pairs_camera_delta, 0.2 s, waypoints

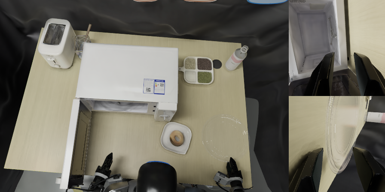R 414 319 1070, 3 -70 72, 3 -72 -70, 39. L -149 271 990, 33 -74 59, -13 58 80, 25. Camera 1138, 1 -32 -95

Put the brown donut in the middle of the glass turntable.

R: position x=-3 y=+20 z=-15 rotation rx=-0.1 ry=-1.3 rz=+0.7 grip=+4 | L: position x=+16 y=-15 z=+14 rotation rx=-4.0 ry=+0.2 rz=+6.4 grip=-6
